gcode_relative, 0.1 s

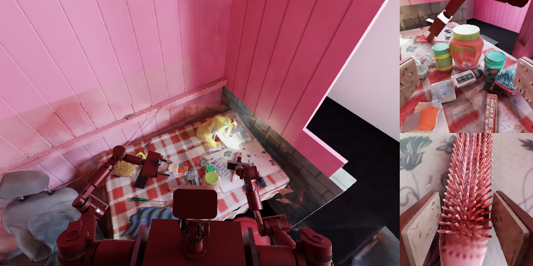R 622 -257 32, 68 -11 -72, -17 -99 -1, 36. L 471 178 197, -8 -95 -31, -100 8 -1, 73. Camera -80 -17 1224, 63 2 -78, 3 -100 0

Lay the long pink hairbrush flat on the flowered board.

T1 G91 G1 X0.4 Y-0.1 Z0.1 A0.0 B0.0 C0.0 S55.7
T2 G91 G1 X0.0 Y0.0 Z0.0 A0.0 B0.0 C0.0 S74.0
